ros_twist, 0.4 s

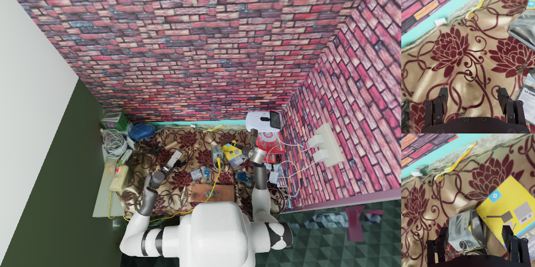R 507 -195 183, 60 27 -75, -21 -85 -48, 72. L 440 160 189, 67 -40 -62, -63 -75 -20, 68. Camera 46 36 1285, 45 -1 -89, -6 -100 -2

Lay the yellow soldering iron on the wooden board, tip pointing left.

right_twist: {linear: {x: -0.040, y: 0.021, z: -0.010}, angular: {x: 0.30, y: 0.22, z: -0.14}}
right_gripper: {position: 0.072}
left_twist: {linear: {x: -0.080, y: -0.045, z: -0.005}, angular: {x: 0.23, y: 0.17, z: -0.31}}
left_gripper: {position: 0.066}
